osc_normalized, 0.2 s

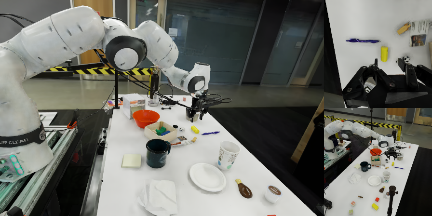R 742 295 93, 14 11 -98, -97 -20 -16, 57. Camera 355 -509 531, 18 90 -40, 98 -16 9

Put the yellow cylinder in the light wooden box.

[0.015, 0.013, -0.141, 0.000, 0.000, 0.000, -0.36]
